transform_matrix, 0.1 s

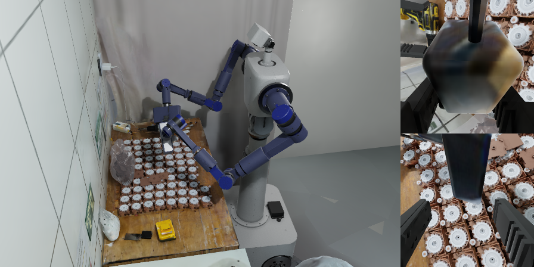R 510 15 199, 1 67 -74, 96 -22 -19, 44. L 529 96 202, 5 -70 -71, -13 70 -70, 31. Camera 515 1619 1291, -9 -82 -56, -99 11 0
right matrix: 0.292 0.956 0.009 0.510 0.706 -0.222 0.672 0.015 0.645 -0.190 -0.740 0.199; gripper: 0.044
left matrix: -0.991 -0.125 0.052 0.529 -0.125 0.699 -0.704 0.096 0.052 -0.704 -0.708 0.202; gripper: 0.031

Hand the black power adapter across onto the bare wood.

right matrix: 0.291 0.957 0.009 0.511 0.707 -0.221 0.672 -0.002 0.645 -0.189 -0.740 0.215; gripper: 0.082
left matrix: -0.991 -0.126 0.051 0.529 -0.125 0.698 -0.705 0.096 0.053 -0.705 -0.708 0.202; gripper: 0.000
